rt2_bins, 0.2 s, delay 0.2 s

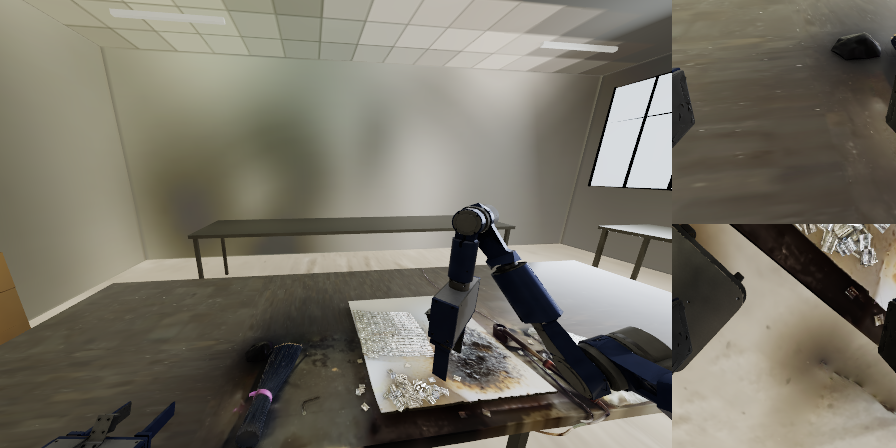R 486 -248 237, 0 0 -100, 70 -71 0, 86. L 450 398 135, 93 0 -35, -1 -100 -1, 86. Base. Head 0 13. Camera 99 -2 628, 97 0 -23, 0 -100 0

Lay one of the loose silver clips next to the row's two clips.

0 128 128 128 128 128 128 0 128 128 128 128 128 128 0 136 128 129 128 128
